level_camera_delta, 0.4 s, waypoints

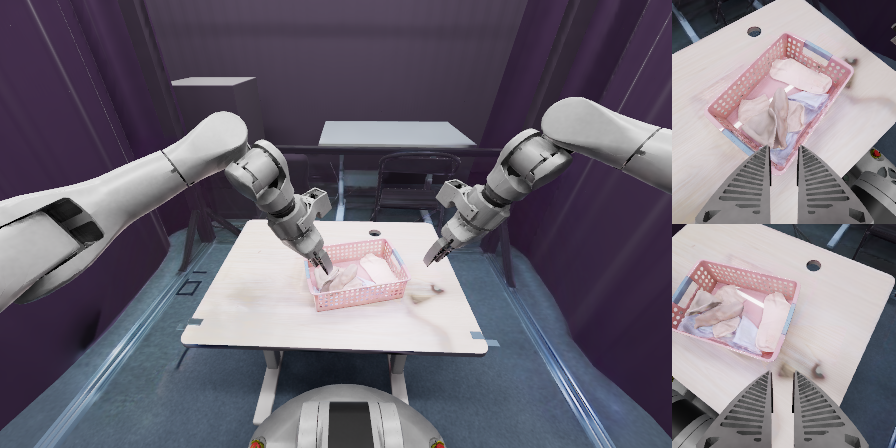R 252 469 544, -23 92 30, 87 6 49, 27. L -38 477 526, 27 91 30, 75 0 -66, 36. Base. Camera 641, 0 55 84, 100 0 0

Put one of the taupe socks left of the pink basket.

R500500500500500500502 L500500500500500500499 B519497500
